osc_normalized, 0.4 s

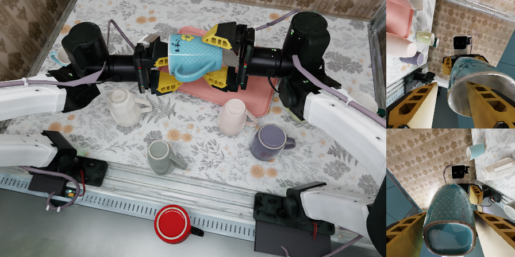R 226 -25 287, -3 100 -5, -28 -6 -96, 71. L 209 30 252, 20 -98 -3, 28 3 96, 46. Camera -119 -67 701, 40 8 -91, 20 -98 0

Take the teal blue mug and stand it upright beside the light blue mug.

[0.005, 0.000, 0.003, -0.002, 0.000, -0.009, 0.35, 0.003, -0.001, -0.006, 0.011, 0.007, 0.003, 0.98]
